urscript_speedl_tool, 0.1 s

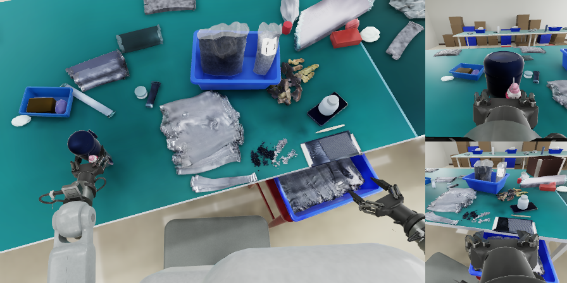R 468 861 194, -36 59 72, 90 1 44, 89. L -415 894 327, -18 43 89, 98 0 20, 70. Camera 1035, 0 93 37, 100 0 0

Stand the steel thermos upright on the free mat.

speedl(in_tool([0.000, 0.000, 0.000, 0.00, 0.00, 0.00]), a=5) # right
rq_move(0) # right
speedl(in_tool([0.006, 0.132, 0.012, 0.13, -0.01, -0.11]), a=5) # left
rq_move(172) # left
